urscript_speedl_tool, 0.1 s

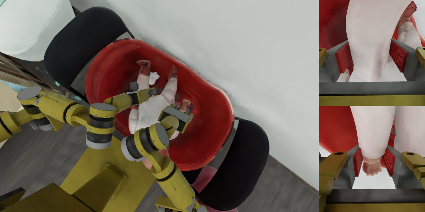R 96 774 57, 28 93 24, -88 15 45, 30. L -60 786 136, 23 93 29, 95 -27 13, 53. Camera 1142, 0 100 10, 100 0 0

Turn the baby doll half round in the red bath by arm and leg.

speedl(in_tool([0.060, -0.060, -0.019, 0.18, 0.28, 0.62]), a=5) # right
rq_move(255) # right
speedl(in_tool([-0.001, 0.087, -0.003, -0.28, 0.02, 0.53]), a=5) # left
rq_move(217) # left
